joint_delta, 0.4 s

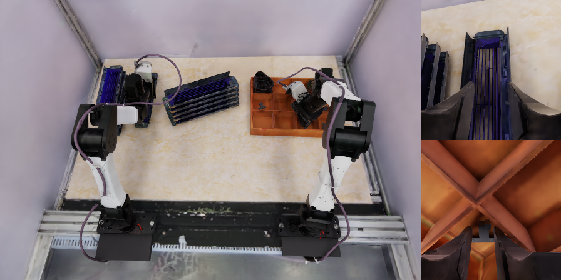R joints -8 116 82 -44 -15 -50, 404 -344 24, 23 24 -94, 69 -72 -1, 26. L joints -4 116 61 37 -6 9, 548 294 85, 95 5 -31, -1 -99 -17, 40. Camera -184 -40 956, 48 6 -88, 3 -100 -6

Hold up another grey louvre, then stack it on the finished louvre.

R500500500500500500499 L485545493550486496504
